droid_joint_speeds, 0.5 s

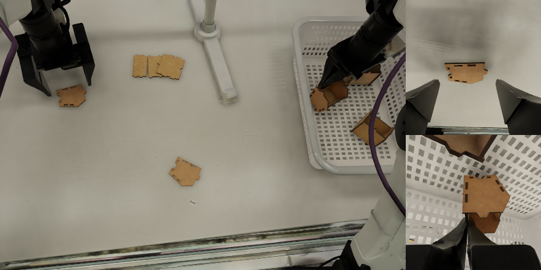R joints -8 128 108 -73 -3 52, 401 -326 67, -5 6 -100, -86 -50 1, 2. L joints -10 131 107 -65 1 -28, 406 221 33, 0 -1 -100, 32 -95 1, 77. Camera 21 5 719, 37 -9 -93, -2 -100 9

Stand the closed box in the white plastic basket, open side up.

[0.00, -0.01, -0.06, 0.05, 0.00, 0.00, 1.00, -0.01, 0.02, -0.06, 0.06, -0.01, 0.01, 0.10]
